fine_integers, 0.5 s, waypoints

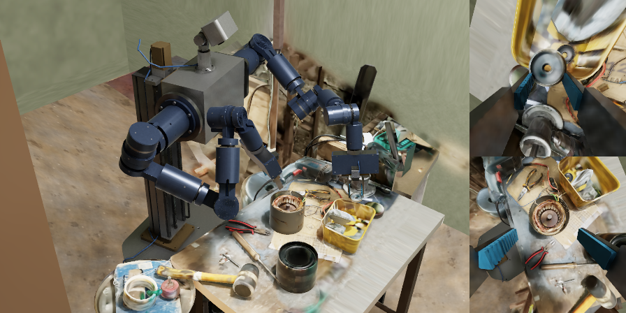R 396 -122 222, 24 35 -90, 83 -56 0, 81. L 633 93 94, 20 -16 -97, -94 -32 -14, 40. Base. Head 5 58. Camera 944 -1457 1295, -38 73 -56, 89 46 0
39629,-12166,22182,-25436,-13474,-5660,8092,63330,9336,9398,25113,-18175,4112,3959,0,0,0,863,10113

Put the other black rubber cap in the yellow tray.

39628,-12168,22175,-25428,-13465,-5629,8024,63722,7261,9465,23394,-20569,4652,0,-2,3,3,862,10115
